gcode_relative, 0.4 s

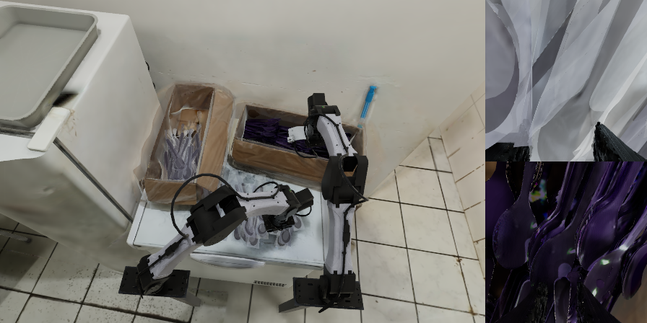R 545 -248 111, 27 -10 -96, 96 14 26, 23. L 218 -113 15, 0 2 -100, 27 -96 -2, 41. Camera -97 2 984, 52 2 -86, 6 -100 1

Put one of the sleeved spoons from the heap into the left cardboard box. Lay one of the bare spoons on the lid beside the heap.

T1 G91 G1 X-0.7 Y-0.3 Z-0.1 A0.0 B0.0 C0.0 S22.6
T2 G91 G1 X0.2 Y-0.5 Z0.2 A0.0 B0.0 C0.0 S40.3
